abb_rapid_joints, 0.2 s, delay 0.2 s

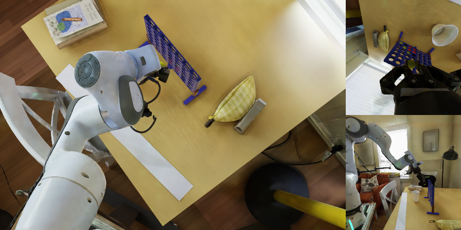R joints 12 4 0 -129 -39 149 41, 605 90 255, 41 -24 -88, 0 97 -26, 31. Camera 400 -70 1266, 10 6 -99, 49 -87 0
MoveAbsJ [11.9,4.2,0.1,-128.8,-39.0,148.8,40.9], vmax, fine, tool0;
g_MoveTo 30.6;

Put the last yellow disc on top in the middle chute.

MoveAbsJ [12.0,6.9,-1.0,-124.2,-42.1,152.2,58.8], vmax, fine, tool0;
g_MoveTo 17.3;
